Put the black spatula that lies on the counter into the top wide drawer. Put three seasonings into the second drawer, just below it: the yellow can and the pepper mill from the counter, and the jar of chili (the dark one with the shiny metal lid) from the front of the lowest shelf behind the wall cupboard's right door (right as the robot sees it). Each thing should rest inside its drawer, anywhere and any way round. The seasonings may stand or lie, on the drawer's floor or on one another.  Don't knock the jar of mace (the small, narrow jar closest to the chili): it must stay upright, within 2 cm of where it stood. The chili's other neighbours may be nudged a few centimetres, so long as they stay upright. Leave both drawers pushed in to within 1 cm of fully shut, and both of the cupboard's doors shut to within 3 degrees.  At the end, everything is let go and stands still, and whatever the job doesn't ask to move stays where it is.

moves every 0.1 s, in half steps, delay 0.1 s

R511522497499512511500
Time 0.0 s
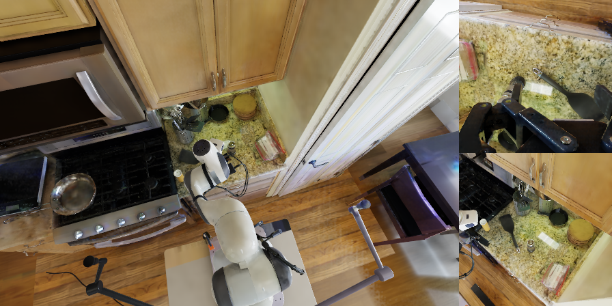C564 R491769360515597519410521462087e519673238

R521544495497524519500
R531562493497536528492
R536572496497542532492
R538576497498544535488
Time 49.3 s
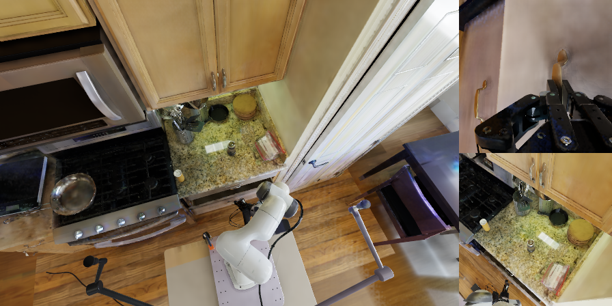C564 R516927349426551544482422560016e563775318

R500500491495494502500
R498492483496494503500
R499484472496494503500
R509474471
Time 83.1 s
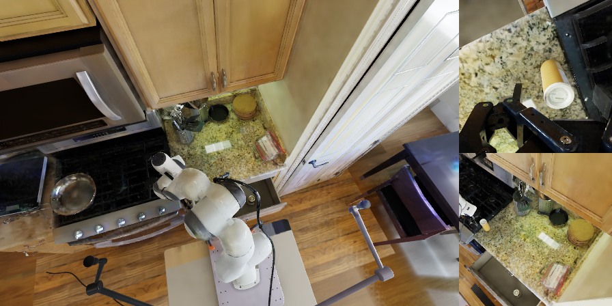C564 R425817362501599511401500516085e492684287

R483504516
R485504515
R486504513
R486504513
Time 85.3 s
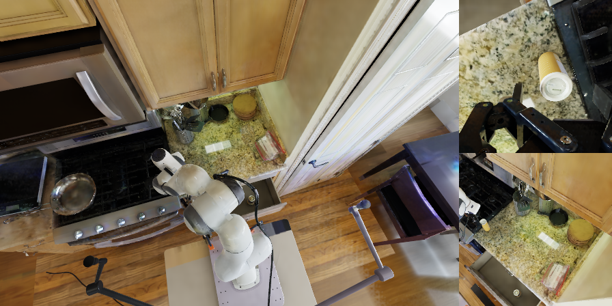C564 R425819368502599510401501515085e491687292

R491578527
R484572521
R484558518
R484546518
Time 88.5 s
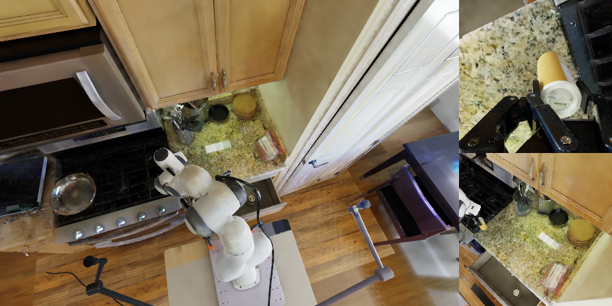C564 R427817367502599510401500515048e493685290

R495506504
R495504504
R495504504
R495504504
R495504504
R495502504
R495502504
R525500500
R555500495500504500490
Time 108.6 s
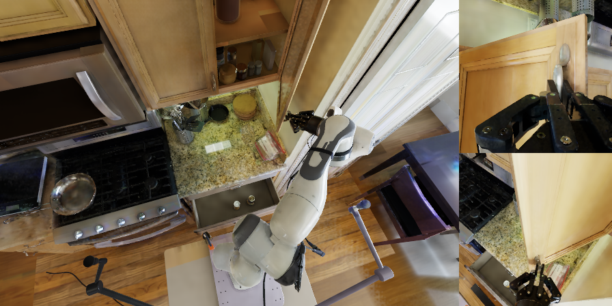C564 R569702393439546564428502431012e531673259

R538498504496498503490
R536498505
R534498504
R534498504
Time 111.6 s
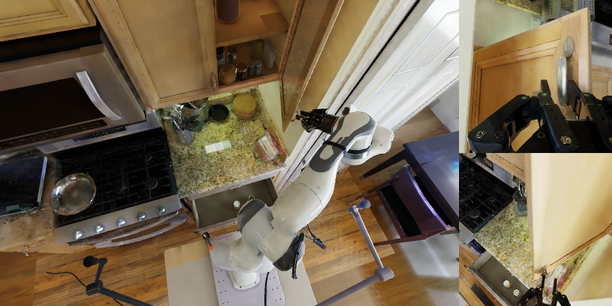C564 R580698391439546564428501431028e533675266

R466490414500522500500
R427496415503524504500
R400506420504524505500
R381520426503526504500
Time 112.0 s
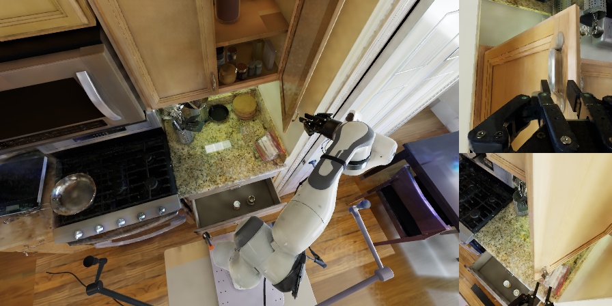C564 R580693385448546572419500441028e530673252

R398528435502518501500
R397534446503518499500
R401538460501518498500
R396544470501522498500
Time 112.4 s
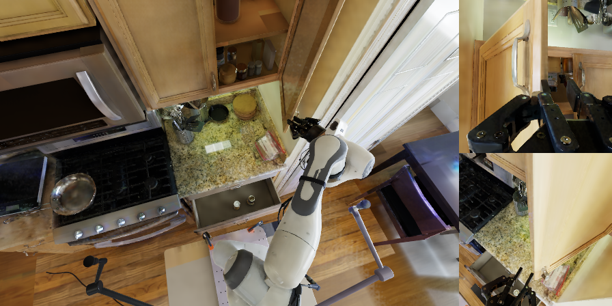C564 R567692381455542579413499451028e524675233

R411540471500516496500
R414540487504516497500
R420538498505516498500
R416540515506518501500
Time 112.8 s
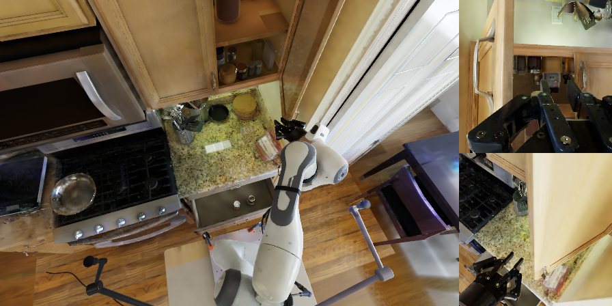C564 R554694382464541584408499460028e520677224

R429538510504512500500
R440538527507508499500
R452536540509506500500
R456536558512506499500
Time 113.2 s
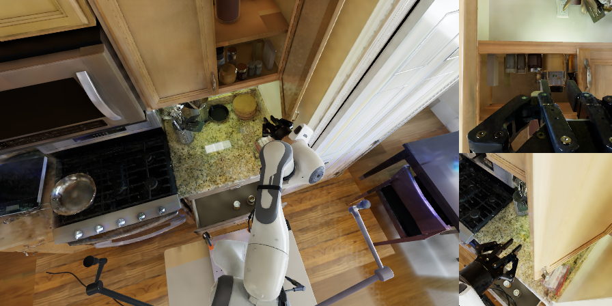C564 R545697387469537588405498468028e518678223

R466538552509502496500
R468540562510502494526
R472534571511502492526
R470528584513502493524
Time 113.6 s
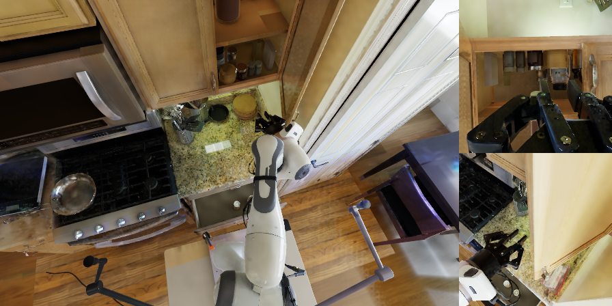C564 R539700395472532590404496471034e521676228

R478524572511500492515
R480524577511502492507
R481524583512502490500
R479524591514504491500
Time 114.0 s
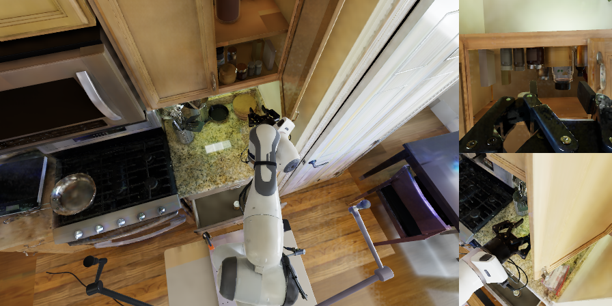C564 R534703407473526593404495473054e523673240

R483522575512502490500
R487522581510502489500
R489518585512502490500
R488516593514502491500
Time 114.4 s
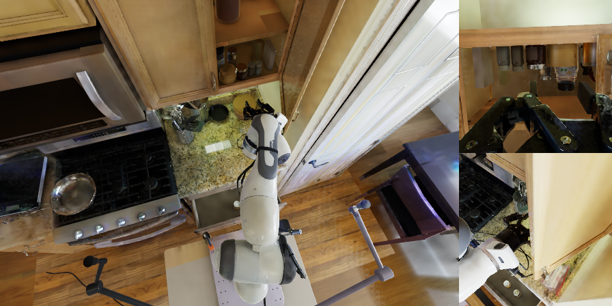C564 R530706419474520594403495475054e522672252

R489514578512502490500
R490514583513498489500
R490510587515496490500
R492506593518494491500
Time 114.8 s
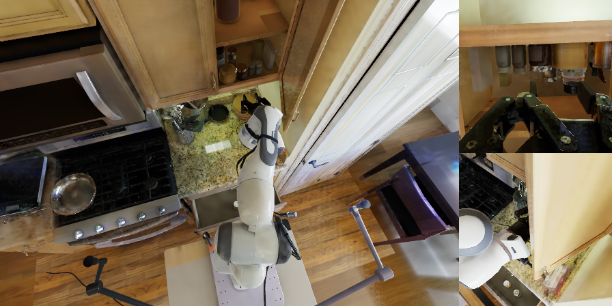C564 R528708431475515596403495476054e520673264

R498506580515496492500
R504506574514496491500
R507504565512496490500
R507500556512496490500
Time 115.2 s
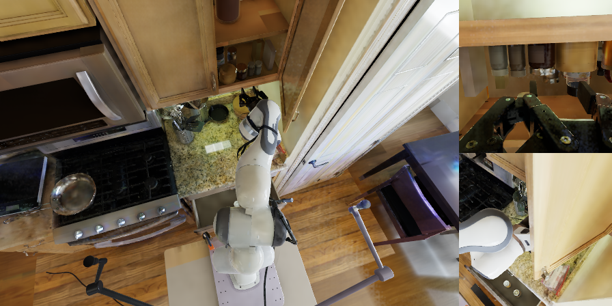C564 R526710441474511596404494474054e519675273

R505498546512496490500
R506498537512496490500
R505496530510498489500
R505496525508498489500
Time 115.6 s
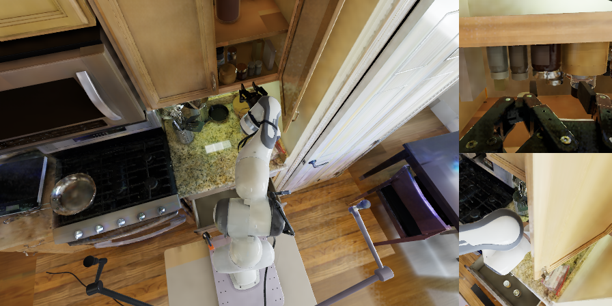C564 R526710448473507596404494473054e519677280

R505496521508498489500
R503496520508496489500
R504498518510496489500
R504498513508498489500
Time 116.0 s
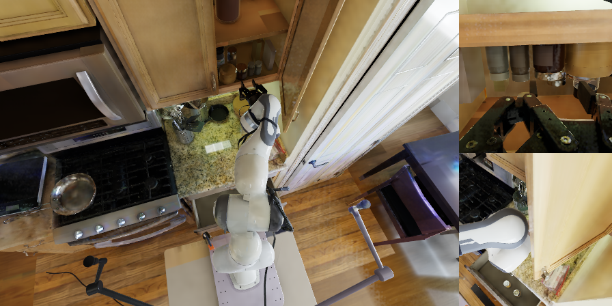C564 R526710451472505596404495473054e518678284

R504498509507498490500
R504496502506498489500
R503494499506498489500
R504494497506498489500
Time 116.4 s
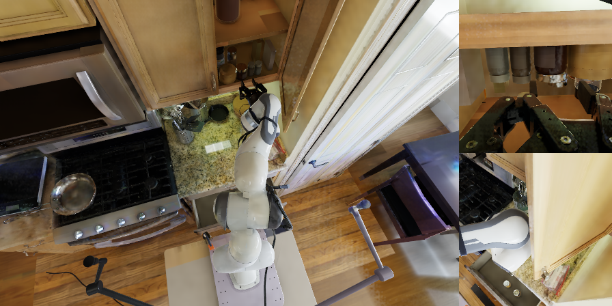C564 R526711453472504596404495472054e518679285

R505496496506498489500
R505498496505498491500
R502500496502500492500
R497502496
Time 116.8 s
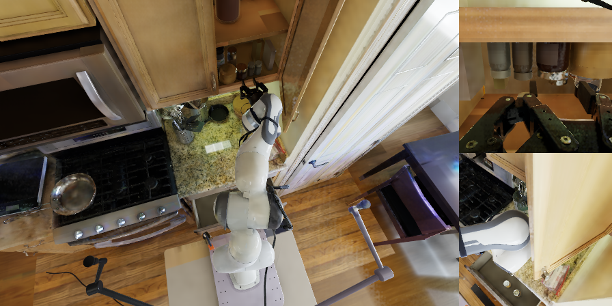C564 R527710453472503596404499472054e519679286

R496504495
R496504495
R496504495
R497504496
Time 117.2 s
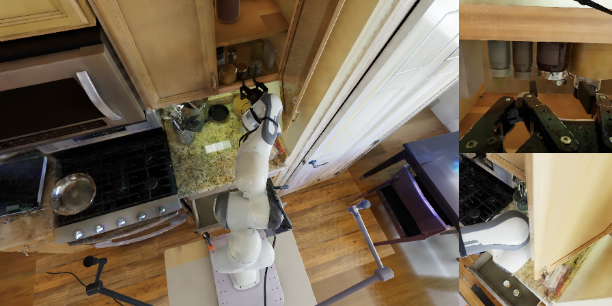C564 R527710453472503596404501472054e519679286

R500504496
R500502496
R502500496
hold
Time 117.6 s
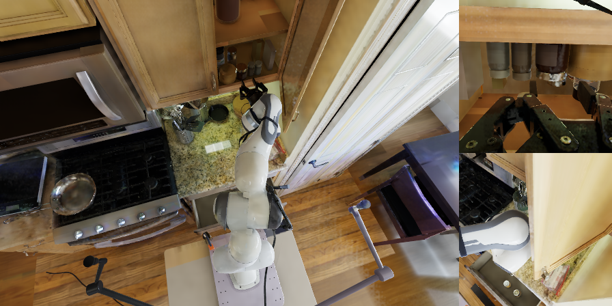C564 R527710453471503596404501471054e518679286

hold
hold
R494494511
R489490526
R483486541
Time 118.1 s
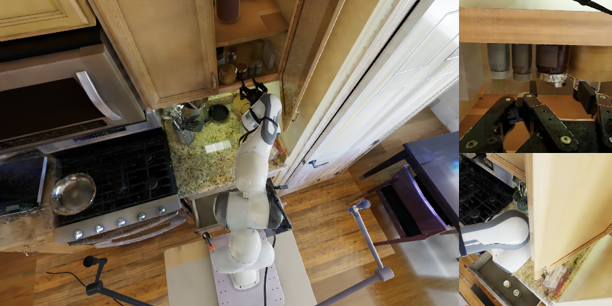C564 R527710453472504596404501472054e518679286

R483484554
R484486566
R484490573
R488496570
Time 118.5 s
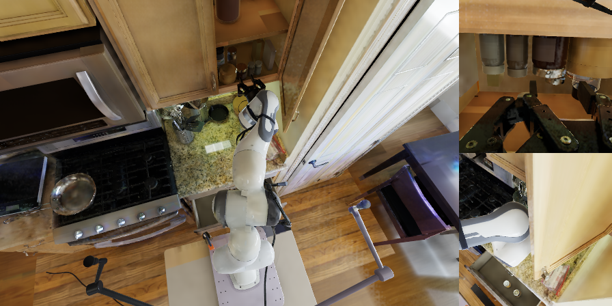C564 R524707457472503596404502472054e517680288

R488500566
R491504561
R491504556
R493504553
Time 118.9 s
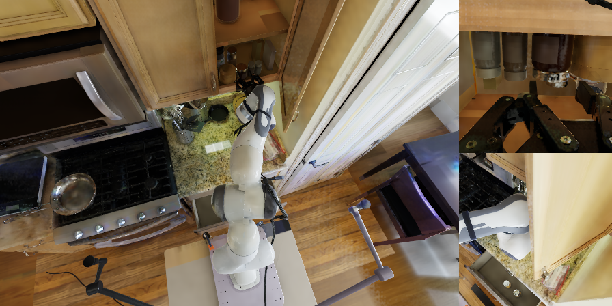C564 R522707463472503596404502472054e516683294

R493504548
R496504543
R495504540
R495504540
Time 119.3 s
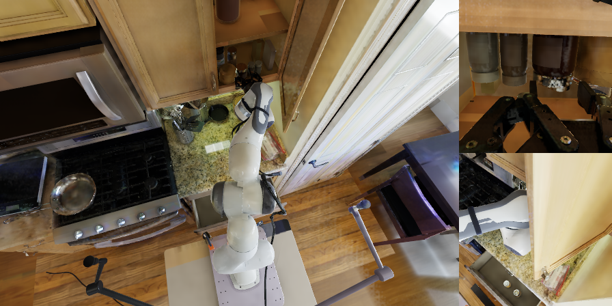C564 R521707467472502596404502472054e515685297

R495504540
R495504536
R498504530
R499504524
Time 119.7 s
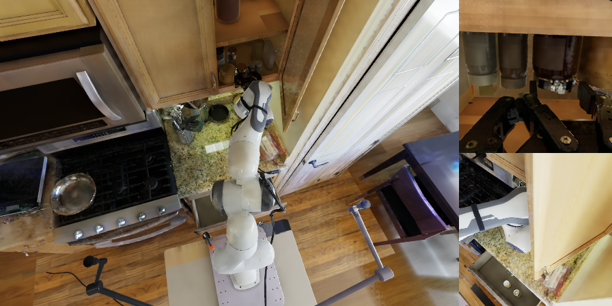C564 R520707469472503596404502472054e515687300

R501504521
R499504520
R500504518
R500504518
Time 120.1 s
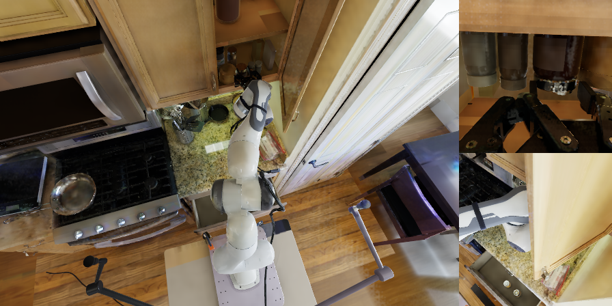C564 R520707470472503596404502472054e515687301

R502504514
R502502510
R501502503
R501498498
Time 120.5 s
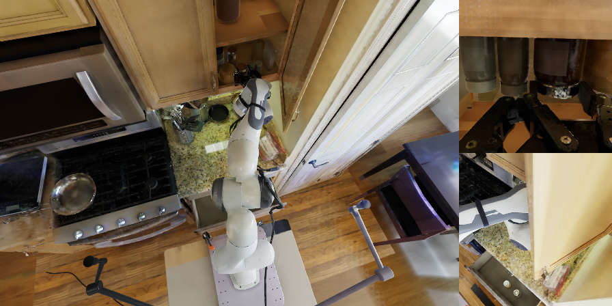C564 R520708472472504596404501472054e515689303

R500498496
R500498496
R500498496
R500498496
R500498496
R500498496
R500498496
R500498496
R500498496500498500460
R500498496500498500460
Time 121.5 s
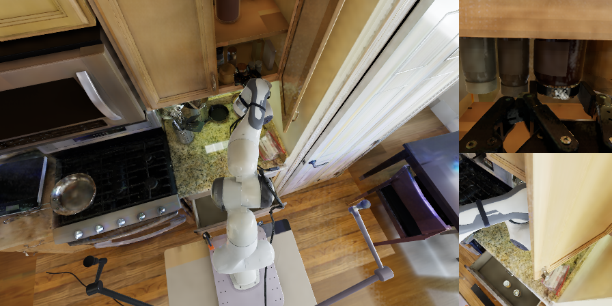C564 R520708473472504596404501472054e515689303

R500498496500498500460
hold
R497498496
R497498496
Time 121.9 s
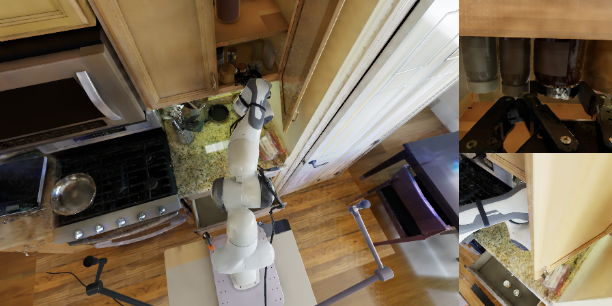C564 R521708473472504596404501472054e515689303

R497494496
R498488495
R498484495
R498480495
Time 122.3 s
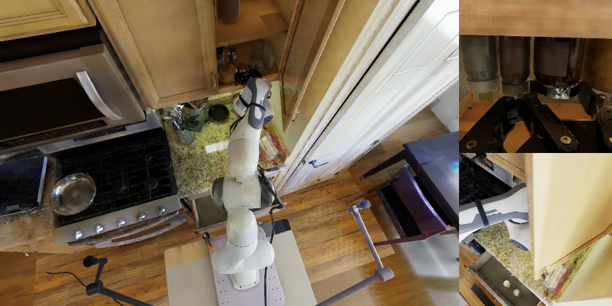C564 R521707472472504596404501472054e515689303

R498478495
R500478496
R505482478
R511488463
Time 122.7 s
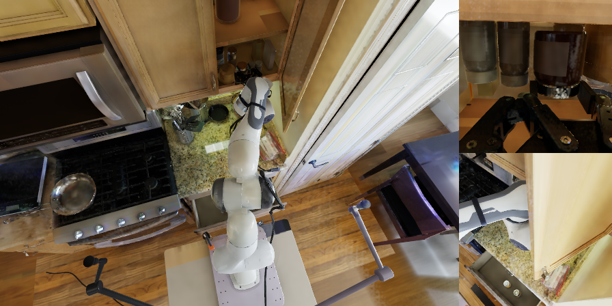C564 R521704472471504596404501471054e515688301

R515492445
R516492434
R516492427
R515490424
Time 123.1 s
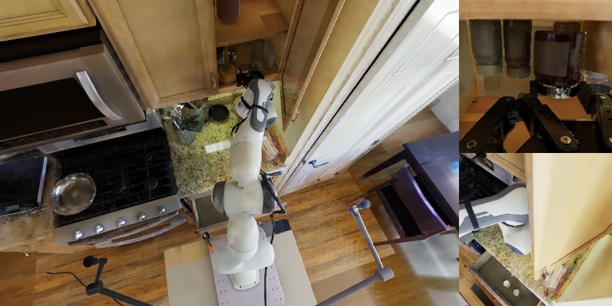C564 R523704466472505596404499472054e516685296

R513490419499502497490
R511492418497504496490
R509492423496504495490
R507494431497504494490
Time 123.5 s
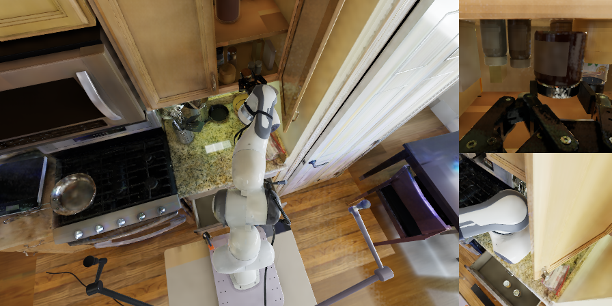C564 R525702456473506596404498473054e518680287

R504498441495504493490
R503500452495504493490
R502502462496504495490
R502500470496504495490
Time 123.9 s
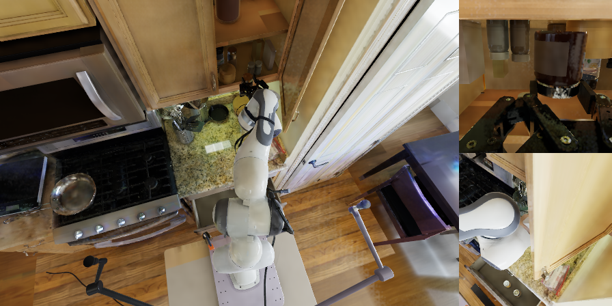C564 R527702448474509596403499474054e518677280

R502500474496504495490
R503500477496504495490
R503498477496504498490
R502498483
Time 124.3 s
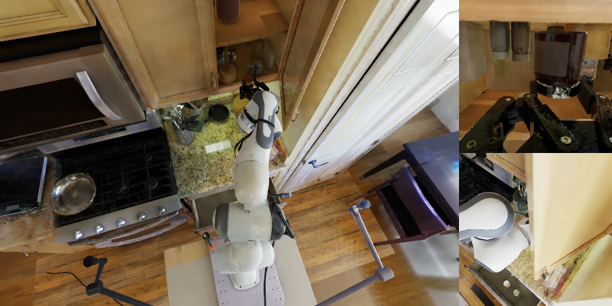C564 R527702445475511596403501475054e519675276

R502498488
R501498494
hold
hold
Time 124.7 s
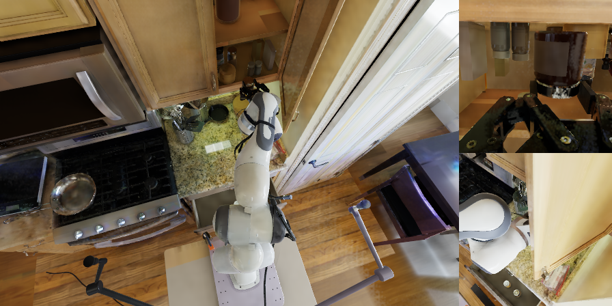C564 R527702443475511596403500475054e519675275

hold
hold
hold
R502498501
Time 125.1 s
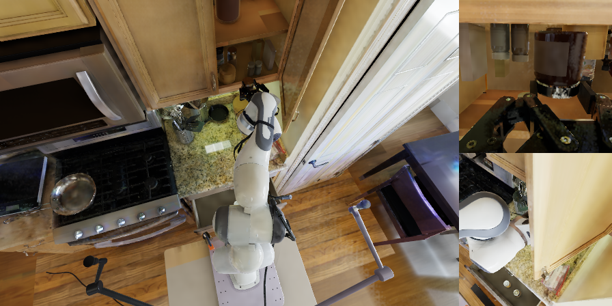C564 R527702443476512596403500476054e519675274

R504498502
R504498502
R504498502
hold
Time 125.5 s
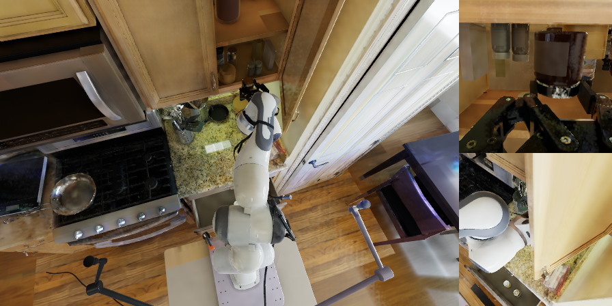C564 R527702443476512596403500476054e519675274

hold
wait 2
R502522483492504503490
R505546464482508504490
R506568445475510505490
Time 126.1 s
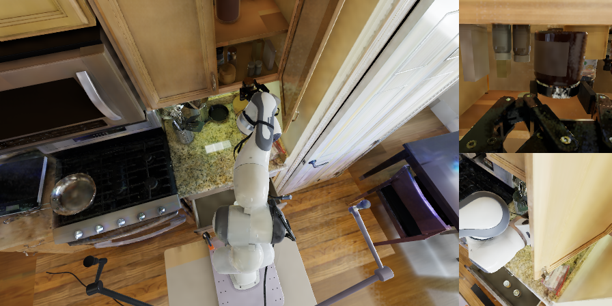C564 R528703442478514596403499477054e519675274

R502562445478508504490
R501566437478508504490
R501570433475508505490
R501578426472510506490
